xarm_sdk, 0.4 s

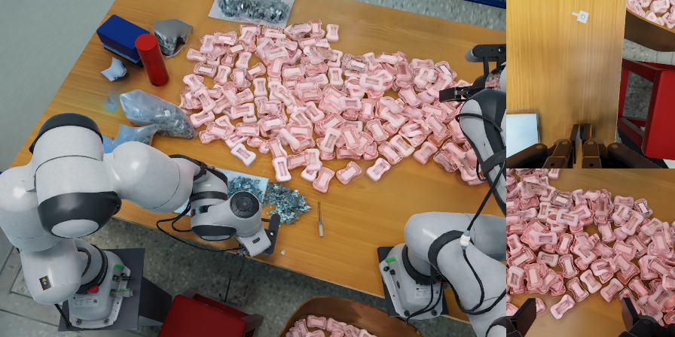R 348 -530 407, 47 1 -88, 1 -100 0, 90. L 89 27 14, 0 0 -100, -97 25 0, 8. Camera -227 12 1225, 43 -1 -90, -3 -100 0
right.set_servo_cartesian([348.2, -530.2, 407.4, -179.9, -28.1, 0.7])
right.set_gripper_position(850)
left.set_servo_cartesian([89.2, 27.4, 13.9, 179.9, 0.1, -104.8])
left.set_gripper_position(79)

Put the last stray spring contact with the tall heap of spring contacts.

left.set_servo_cartesian([90.6, 26.6, 30.4, 180.0, 0.1, -87.6])
left.set_gripper_position(4)
